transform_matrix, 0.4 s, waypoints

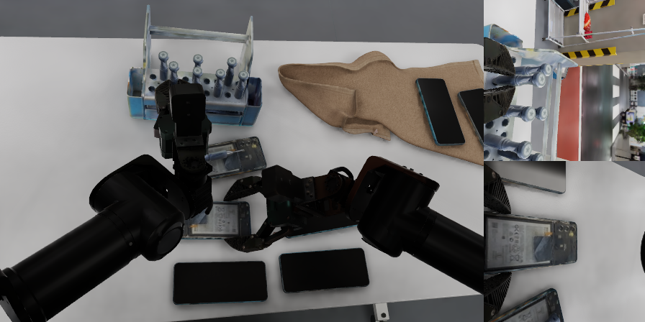R 403 89 4, 2 71 -71, 100 -4 0, 74. L 624 185 129, 92 9 -39, 10 -100 0, 13. Camera 152 207 889, 38 -16 -91, -6 -99 15
right matrix: 0.026 0.999 0.024 0.403 0.707 -0.035 0.707 0.089 0.707 -0.001 -0.707 0.004; gripper: 0.074
left matrix: 0.390 0.095 0.916 0.624 0.035 -0.995 0.089 0.185 0.920 -0.003 -0.391 0.129; gripper: 0.013

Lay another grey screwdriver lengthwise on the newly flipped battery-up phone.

right matrix: 0.028 0.999 0.024 0.403 0.708 -0.036 0.706 0.089 0.706 -0.003 -0.708 0.002; gripper: 0.055
left matrix: 0.412 0.126 0.903 0.620 0.085 -0.991 0.100 0.185 0.907 0.036 -0.419 0.170; gripper: 0.000
